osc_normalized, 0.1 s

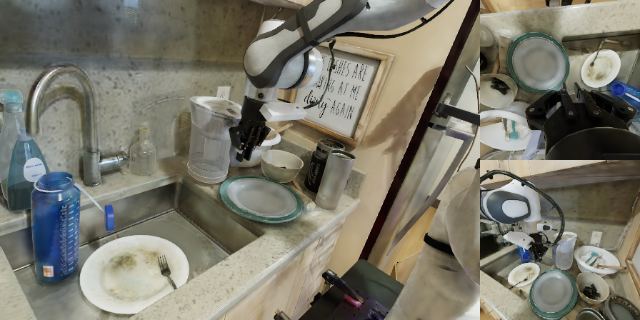R 517 -68 338, 6 2 -100, 7 100 2, 24. Camera 40 518 661, 58 -70 -41, -71 -69 17

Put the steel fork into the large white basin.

[-0.011, 0.176, -0.046, 0.003, 0.014, -0.040, 0.45]
